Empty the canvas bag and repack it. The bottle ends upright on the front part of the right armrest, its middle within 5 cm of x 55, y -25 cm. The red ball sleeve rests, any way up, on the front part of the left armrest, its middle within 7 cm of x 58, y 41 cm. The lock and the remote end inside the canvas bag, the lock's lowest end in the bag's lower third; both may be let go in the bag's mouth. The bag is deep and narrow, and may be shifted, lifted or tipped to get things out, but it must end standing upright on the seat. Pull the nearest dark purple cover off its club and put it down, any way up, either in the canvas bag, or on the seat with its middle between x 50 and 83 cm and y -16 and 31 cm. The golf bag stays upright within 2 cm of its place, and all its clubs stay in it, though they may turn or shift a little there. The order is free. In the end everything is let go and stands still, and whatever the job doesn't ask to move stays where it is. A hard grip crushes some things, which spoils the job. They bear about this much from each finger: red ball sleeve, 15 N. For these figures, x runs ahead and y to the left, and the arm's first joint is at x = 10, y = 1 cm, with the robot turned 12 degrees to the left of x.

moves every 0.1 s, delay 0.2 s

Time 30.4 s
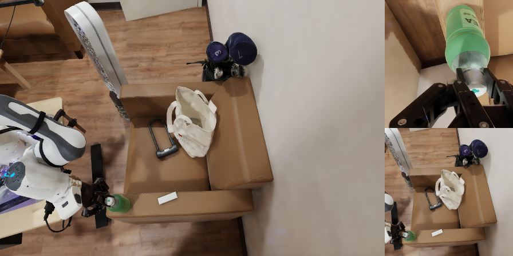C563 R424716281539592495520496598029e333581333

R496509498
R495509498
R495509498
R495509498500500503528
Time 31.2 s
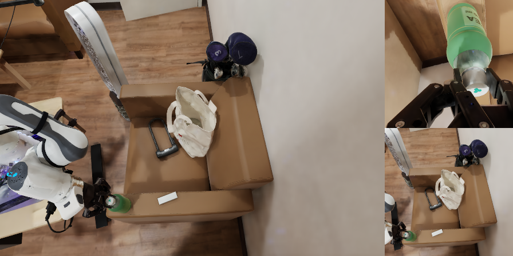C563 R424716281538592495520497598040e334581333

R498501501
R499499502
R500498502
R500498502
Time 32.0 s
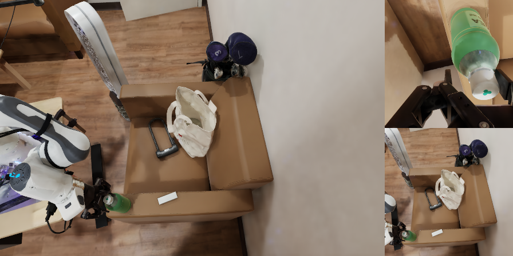C563 R423718280537593494521498598057e336582334

R500498502
R500498502
R500498502
R500498502
R499499502
R499500502
R498500502
R498501501
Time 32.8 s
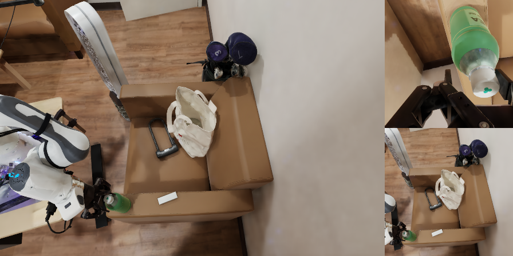C563 R424718280537593494520498598057e336582334

R498501501
R498501501
R498501501
hold
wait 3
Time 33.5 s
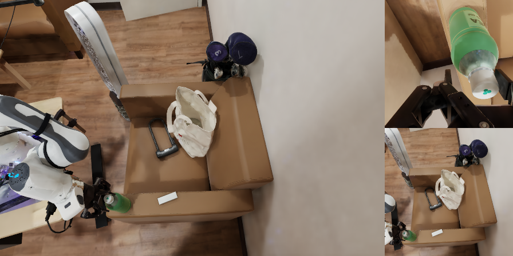C563 R423718281537593495520497598057e335581333

R499484500
R499482500
R498471500
R497473503
R499468510502503499500
R501464517502504499500
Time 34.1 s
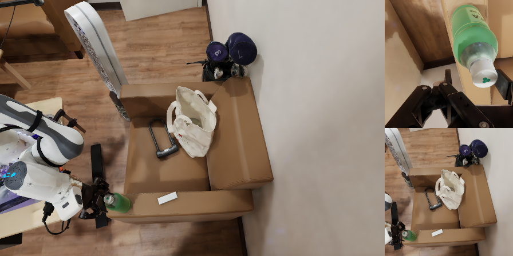C563 R423713279536593494519499598057e330580331

R506474529502506500500
R510485537502508500500
R514496543502509500500
R511504532501507501500
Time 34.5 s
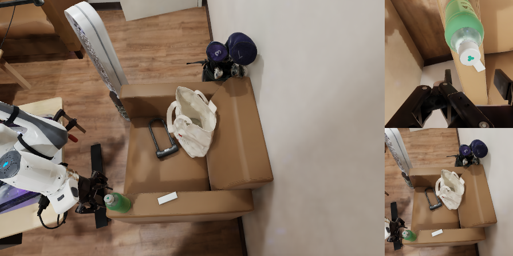C563 R425703284537593493521499598057e319578328

R512507530500507501500
R514509529499508501500
R518510533499510501500
R516511525499508501500
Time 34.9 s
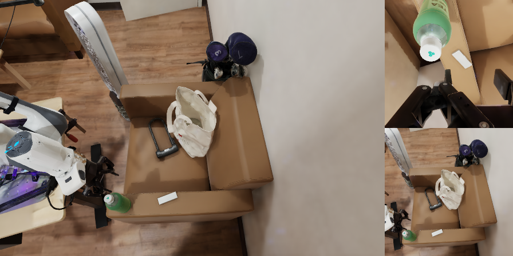C563 R429702297537593494526496596057e317577329

R519512526499508501500
R522513526499509502500
R527513531499510502500
R524512524499508502500
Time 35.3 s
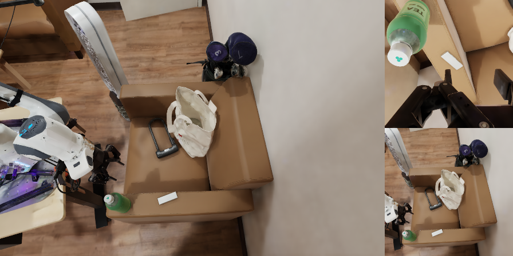C563 R432702307536593492532495594057e319577331

R525514525499508503500
R526515528500509504500
R529516535500510504500
R525515528500508504500
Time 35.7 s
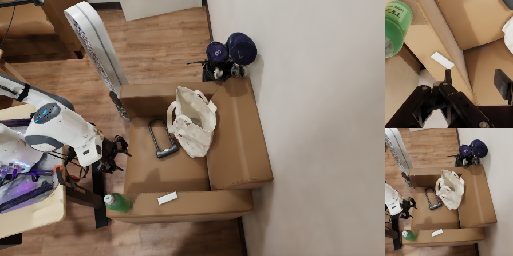C563 R437703316536593491539494592057e323578334

R527516530500508505500
R528517531501509505500
R531518536502510506500
R526517530501508505500
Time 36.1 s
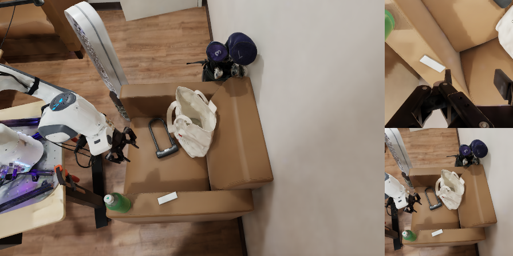C563 R443705326533594490544493589057e328579336

R527518533502508505500
R528519535502509506500
R530520540503511506500
R526519533502509505500
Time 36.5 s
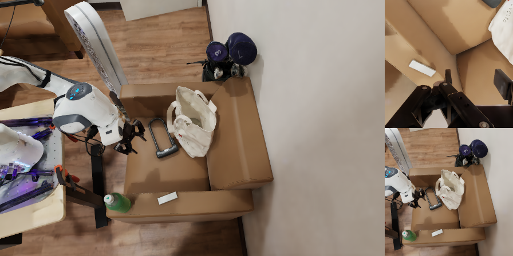C563 R449706335530595491550492586057e334581340

R527520534502509505500
R528521535503509506500
R530521540503510506500
R526519533502509505500
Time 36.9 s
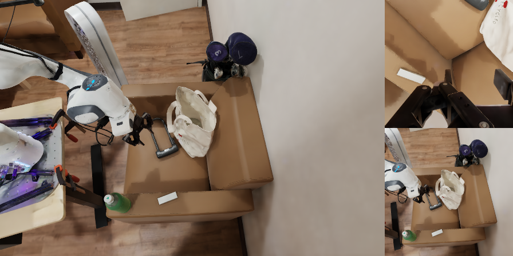C563 R455708345527596492556491582057e340584344

R526521536502509505500
R527522538502509506500
R529522543503510506500
R525520535502509505500
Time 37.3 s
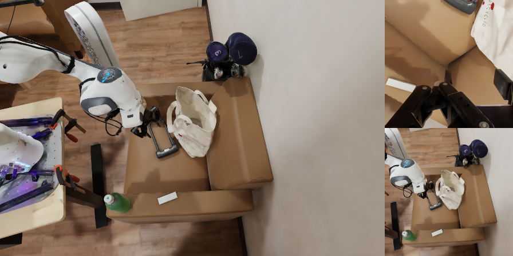C563 R461709354524597494561490578057e346587347

R526522536502509505500
R527523538502509506500
R529523543503510506500
R525522536502509505500
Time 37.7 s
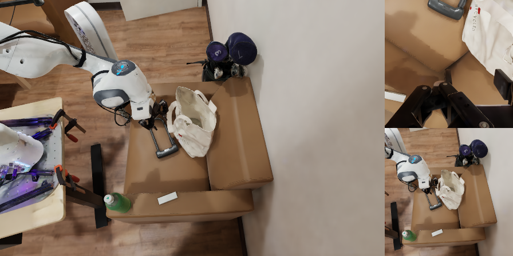C563 R467711364520598496567489574057e352591351

R525523538502509505500
R526524540502509506500
R528524545503510506500
R524523537502508505500
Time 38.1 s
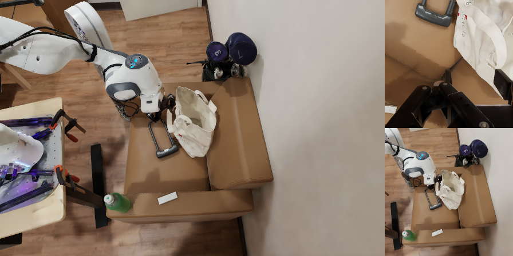C563 R473713373517599499572488569057e358597355

R525524539502509505500
R526525541502509505500
R528525546503510506500
R523524538502508505500
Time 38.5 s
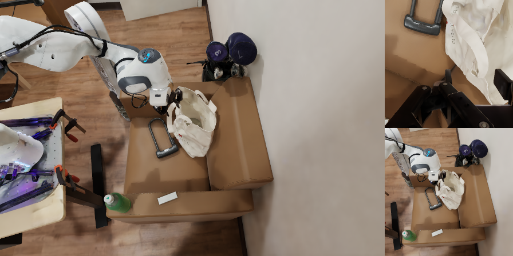C563 R478714382514599501576488564057e363602358

R523531538502508505500
R521535536501508505500
R520537536501508505500
R515541529500506504500
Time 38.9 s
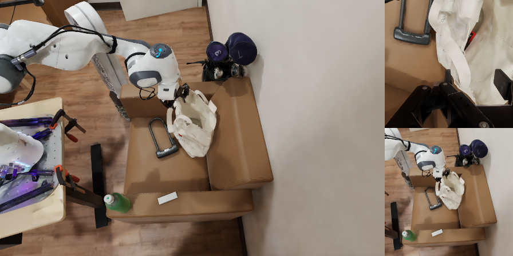C563 R485716392511599504581488558057e369611362

R510541521500504503500
R506540515499503503500
R503536511499503502500
R502531510499503502500
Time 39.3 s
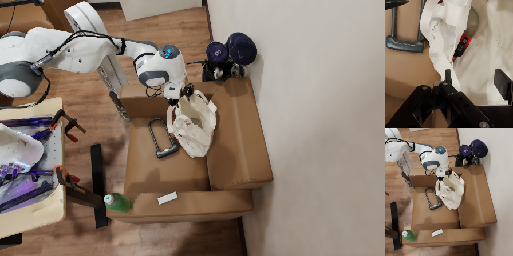C563 R489722398509599505583489555057e374619364

R501529510500503502500
R501528510500503501500
R501528509
R501528509
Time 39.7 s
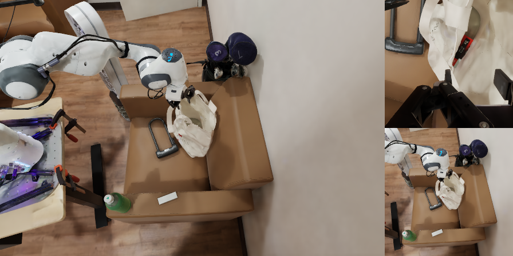C563 R490727398509600505583490555057e376623365

R502526509
R502523509
R502521509
R502520509
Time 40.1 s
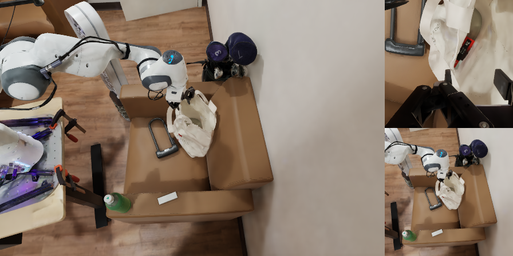C563 R489729398508600505583491554057e376624365

R502519509
R502519509
R501518508
R501513506
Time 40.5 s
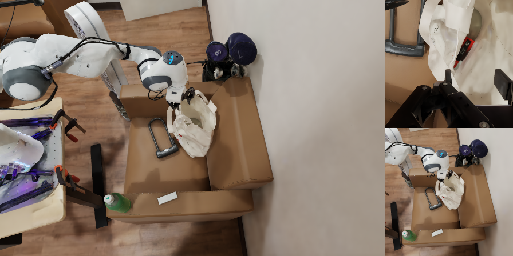C563 R489730399508600505584491554057e376625365

R501507503
hold
R501496497
R500496497
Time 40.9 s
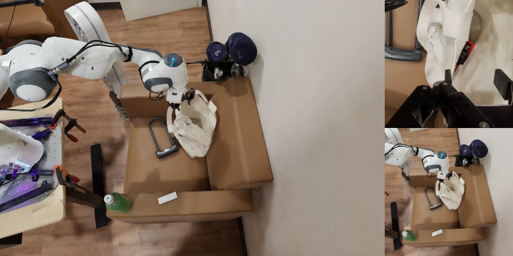C563 R490735401508600505585491553057e377629366

R499497498
R497499499
R496499499
R496499499
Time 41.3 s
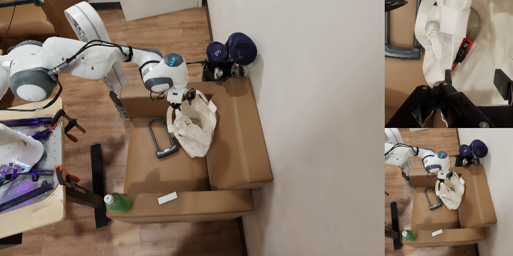C563 R491735401509599505585490552057e377629367

R496499499
R496499499
R496499499
R496499499
R497499499
R497499498
R497499499
R497499499
R498499499
R498499499
hold
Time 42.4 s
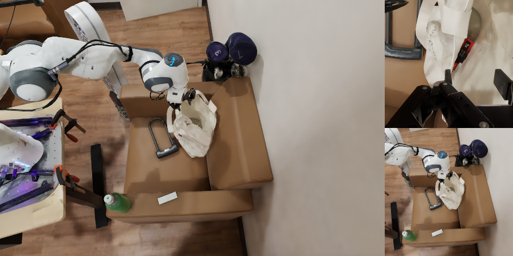C563 R490735401508600505585491552057e377629367

hold
hold
hold
hold
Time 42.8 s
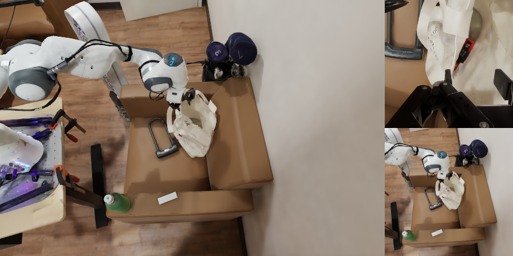C563 R490734400508600505585491552057e377628367

hold
R495514499
R489527497
R490527498
R492532498
R496533499
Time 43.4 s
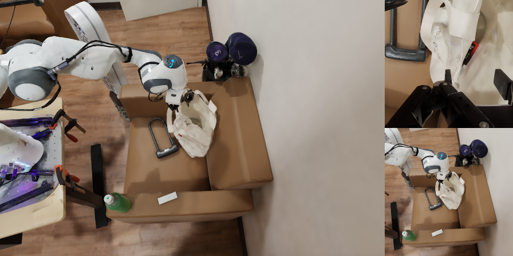C563 R487738400506600504585492553057e377628367

R499527500
R504528502
R508527504
R510527505
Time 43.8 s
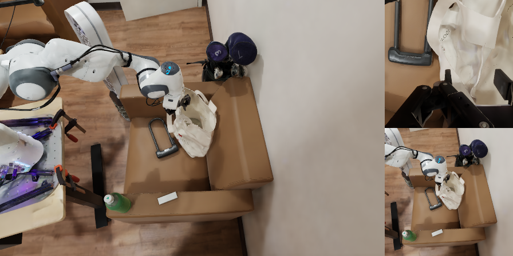C563 R483745398505600504585493553057e377629367

R511522505
R512520506501499497500
R513518506501499497500
R514517507501500497500
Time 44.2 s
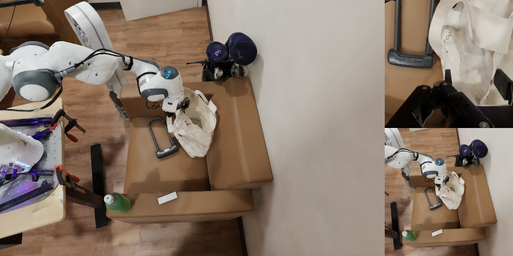C563 R482751398505600504585494553057e378631368

R516517508501500497500
R516518508501500496500
R516518508501500496500
R516517507501500496500
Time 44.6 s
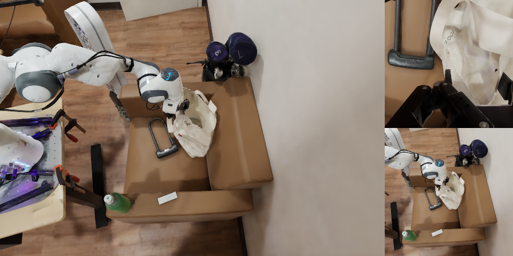C563 R482753398504600503585494553057e378633368

R515514507501500497460
R515511507502500497460
R515509507502500497460
R515508506501500497460
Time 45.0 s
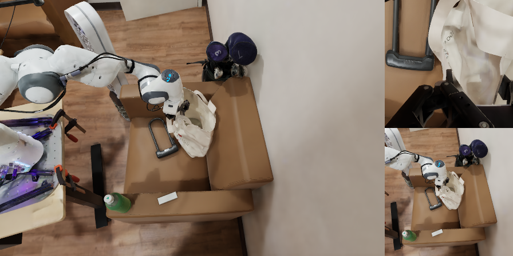C563 R482756398505600503585494553049e379634368

R514508506501500497464
R514509505501500497473
R512508504501500497483
R511505504501500498489
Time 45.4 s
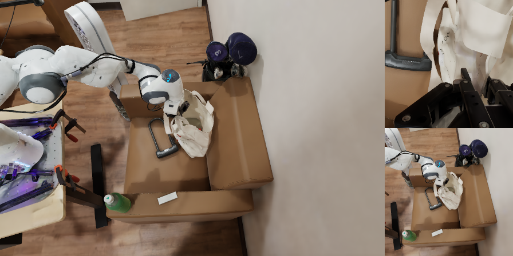C563 R483756399505600504585494553014e379635368

R509502503501500498489
R507500502501500498489
R504499501
R502498500
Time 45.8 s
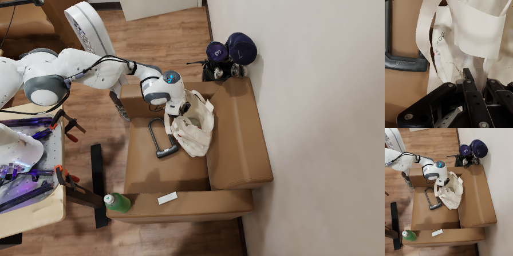C563 R485758400507600504584492553011e380638369

hold
hold
hold
hold
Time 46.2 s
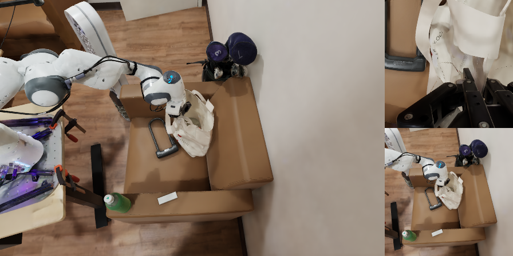C563 R486758400508600505584491553011e380639369

hold
R499499499
R498499499
R498499499
R498499499
R498499499
R498499499
R498499499
R498499499
R498499498
R498499498
R498499498
R498499498
R498499498
R498499499
R498500499
R498500499
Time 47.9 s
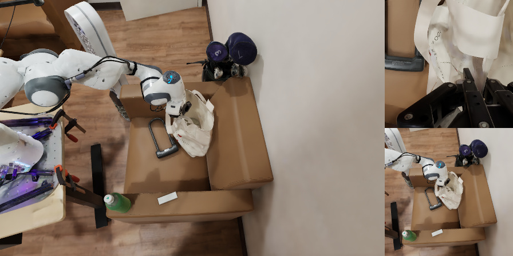C563 R486758400508600505584490553011e380639368

R498501499
R498501499
hold
R497484498
